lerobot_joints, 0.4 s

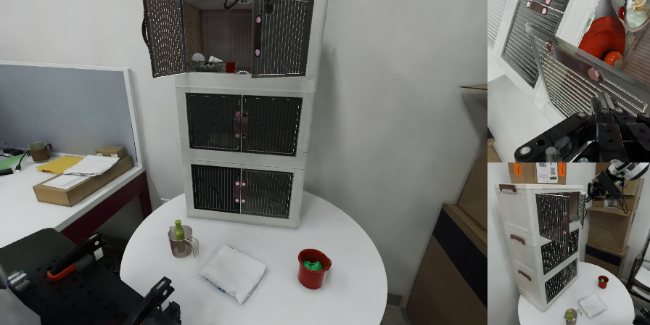R joints -23 -10 10 -119 45 141 5, 642 -69 737, 67 28 -69, 44 61 66, 0. Camera 24 -371 624, 79 47 -40, 51 -86 2
{"j1.pos": -23.0, "j2.pos": -10.3, "j3.pos": 10.4, "j4.pos": -118.6, "j5.pos": 44.5, "j6.pos": 140.6, "j7.pos": 4.5, "grip.pos": 0}

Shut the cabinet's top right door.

{"j1.pos": -21.1, "j2.pos": -7.1, "j3.pos": 17.2, "j4.pos": -117.8, "j5.pos": 41.1, "j6.pos": 152.9, "j7.pos": 18.1, "grip.pos": 0}
